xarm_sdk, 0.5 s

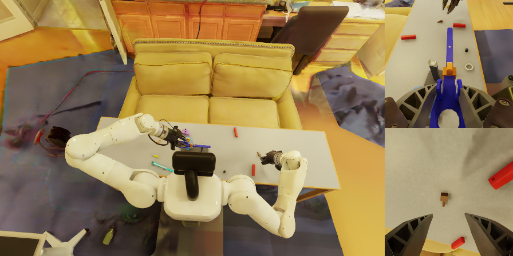R 337 -449 284, 44 22 -87, -54 84 -6, 42. L 320 62 437, -1 -71 -71, -100 2 0, 26. Camera -164 -8 1500, 49 3 -87, 6 -100 0
right.set_servo_cartesian([337.0, -449.4, 283.8, -176.3, 29.2, -145.6])
right.set_gripper_position(421)
left.set_servo_cartesian([320.3, 62.3, 437.4, -180.0, -45.1, -91.2])
left.set_gripper_position(264)

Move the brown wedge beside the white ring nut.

right.set_servo_cartesian([338.5, -460.1, 259.2, -179.9, 29.8, -152.1])
right.set_gripper_position(435)
left.set_servo_cartesian([320.4, 62.3, 437.5, -180.0, -45.2, -91.2])
left.set_gripper_position(0)
